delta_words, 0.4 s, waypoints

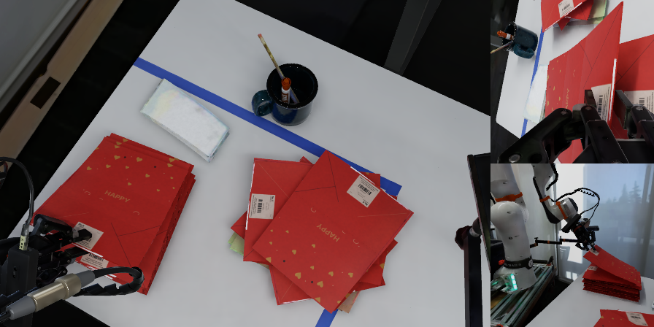R -272 1065 328, 66 61 44, -19 70 -68, 26. Camera 1251, 0 91 40, 100 0 0

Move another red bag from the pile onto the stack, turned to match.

R left 1 down 56 away 1 tipleft 1 open 11
